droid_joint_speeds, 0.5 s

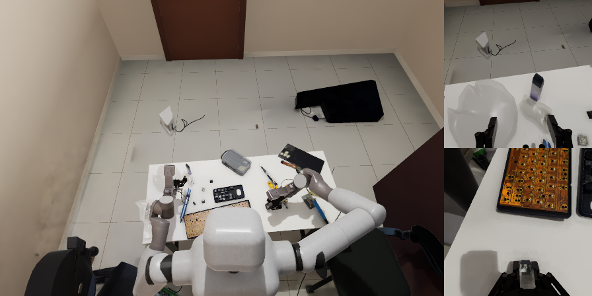R joints 86 67 -122 -93 31 -16 54, 311 -225 26, -17 58 -79, 96 28 0, 17. L joints 7 25 5 -125 -37 57 20, 472 243 131, 82 -10 -57, -12 -99 -1, 70. Camera -116 24 1296, 54 -2 -84, -8 -100 -2

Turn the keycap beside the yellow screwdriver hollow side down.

[-0.43, -0.22, 0.04, 0.72, 0.72, -0.89, 0.29, 0.86, 0.00, 0.00, 0.00, 0.00, 0.00, 0.00, 0.00, 0.00]
